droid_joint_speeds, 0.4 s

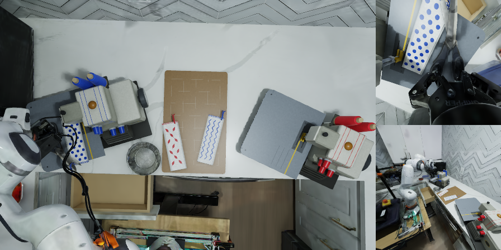R joints 32 23 14 -89 -7 113 1, 491 465 104, 0 0 -100, -72 70 0, 51. Camera 536 -60 1147, 3 0 -100, 7 -100 0

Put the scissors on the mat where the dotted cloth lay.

[0.00, 0.00, 0.00, 0.00, 0.00, 0.00, 0.00, 0.87]
